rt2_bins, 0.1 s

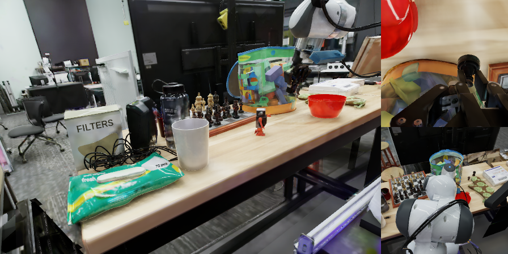R 434 -211 127, 32 -3 -95, 10 99 0, 19. Camera -66 584 277, 82 -47 -31, -52 -85 -9

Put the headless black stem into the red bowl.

0 121 120 128 128 128 128 254
